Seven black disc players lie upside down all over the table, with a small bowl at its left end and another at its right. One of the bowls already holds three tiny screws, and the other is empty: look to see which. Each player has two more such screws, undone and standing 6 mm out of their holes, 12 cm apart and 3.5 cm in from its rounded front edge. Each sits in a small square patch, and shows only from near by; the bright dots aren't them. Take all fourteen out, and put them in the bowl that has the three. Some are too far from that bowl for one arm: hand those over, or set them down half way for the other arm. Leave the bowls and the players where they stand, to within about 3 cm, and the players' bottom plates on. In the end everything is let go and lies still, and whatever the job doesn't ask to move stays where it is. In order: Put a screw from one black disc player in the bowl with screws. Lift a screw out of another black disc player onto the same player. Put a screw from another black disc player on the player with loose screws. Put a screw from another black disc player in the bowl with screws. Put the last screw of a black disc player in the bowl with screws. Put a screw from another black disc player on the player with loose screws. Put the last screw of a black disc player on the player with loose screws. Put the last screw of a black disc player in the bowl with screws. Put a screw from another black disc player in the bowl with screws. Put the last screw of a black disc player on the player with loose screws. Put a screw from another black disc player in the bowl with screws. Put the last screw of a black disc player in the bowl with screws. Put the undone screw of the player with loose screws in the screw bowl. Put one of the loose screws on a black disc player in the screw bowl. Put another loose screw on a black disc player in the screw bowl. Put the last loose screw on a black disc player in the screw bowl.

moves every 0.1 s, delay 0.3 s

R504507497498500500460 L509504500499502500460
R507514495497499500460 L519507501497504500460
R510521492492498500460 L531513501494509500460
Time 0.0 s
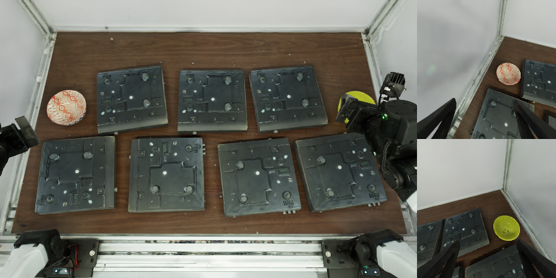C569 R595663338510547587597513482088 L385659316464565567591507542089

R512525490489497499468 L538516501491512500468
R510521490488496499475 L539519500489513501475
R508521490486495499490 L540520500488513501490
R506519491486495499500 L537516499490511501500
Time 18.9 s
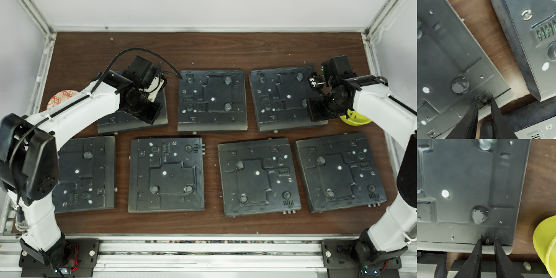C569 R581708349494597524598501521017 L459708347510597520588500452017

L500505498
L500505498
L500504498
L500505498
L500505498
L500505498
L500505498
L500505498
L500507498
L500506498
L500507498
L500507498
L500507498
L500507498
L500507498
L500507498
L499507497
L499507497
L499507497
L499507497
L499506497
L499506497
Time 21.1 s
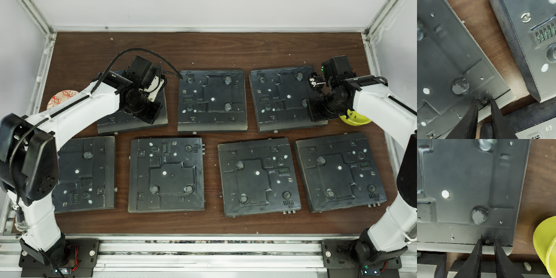C569 R581708349494597524598501521017 L459708348511597521588500452017

R500500500500500501483 L500504498498500500482
R500500500500500501483 L500502498498500500482
R501500500500500500492 L499503498498500501492
R502500499 L498502498
R502500499 L499502498
R502500499 L499503498
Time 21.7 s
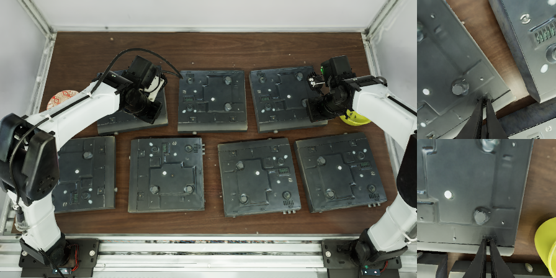C569 R580708349493597524598502521004 L459708348511597521588500452004

R502500499 L499502498
R502500499 L499503498
R502500499 L499502498
R502500499 L499502498
R502500499 L499502498
R502500499 L499502498
R502500499 L499502498
R502500499 L499502498
R502500499 L499502498
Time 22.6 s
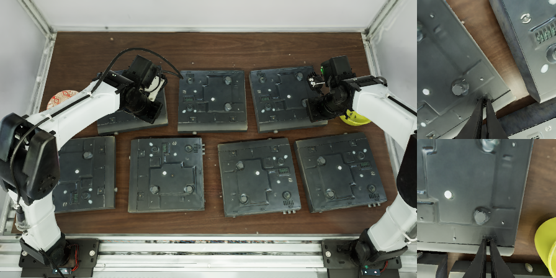C569 R580708349493597524598502521004 L459708348511597520588500452004

R502488499 L499490498
R502476499 L499478498
R502467500 L499469499
R502459500 L499461500
R502458500 L500459500
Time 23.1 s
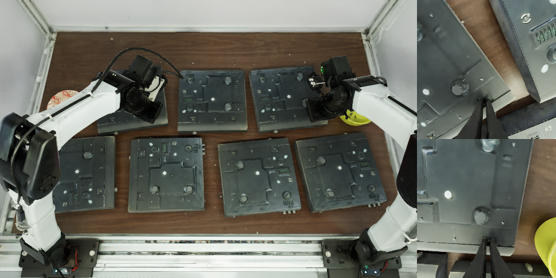C569 R580708349493597524598502521004 L459708348510598520588500452004

R502459500 L501459502504500498497
R512462501 L505461496505502497497
R520462503503501501496 L508461489506503497497
R529465505504501501496 L513462477507506496497
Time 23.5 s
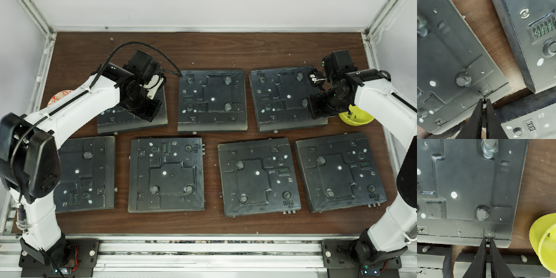C569 R580704349494597522598502521004 L458704346508599514588500452004

R536467506504501500496 L517461467508509495497
R536470507505500500496 L521464457509511495497
R533472507505499501496 L524466457509512494497
R525472506505498501496 L522471467510511494497
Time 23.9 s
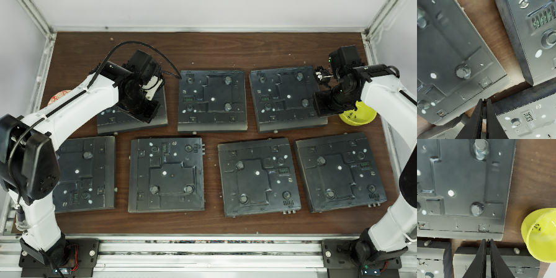C569 R584701348494598520598502519004 L458702342506599511587500451004

R524473506505498501496 L521473470510510493497
R525473507505498501496 L522475469510510493497
R523474507505498501496 L521475472509510492497
R526476507505498501496 L523474469509510492497
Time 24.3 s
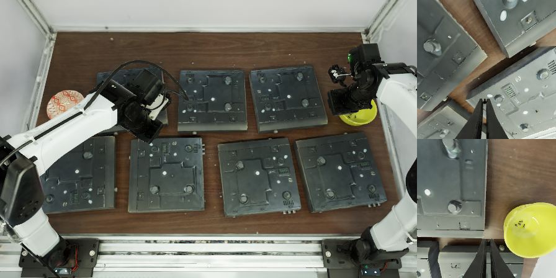C569 R594700349495598520599501517004 L461699327507599509581500442004

R526480507505498501496 L523475468509510492497
R523481506505498501496 L520477470509509492497
R524485507504499501496 L521478467508509492497
R524490508504499500496 L521479467508509491497
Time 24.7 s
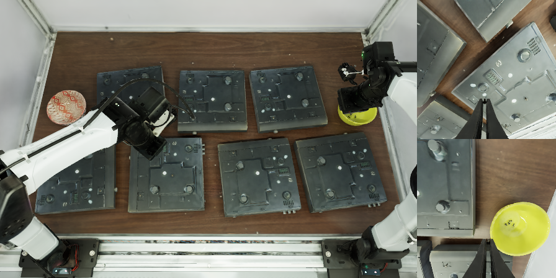C569 R600699350495598520599502517004 L465699316508599509575500434004

R521491508504498500496 L520480470508508491497
R520498509504498500496 L521485468508509491497
R518504509504498501496 L521489470507508491497
R516508508503499501496 L520492473507508491497
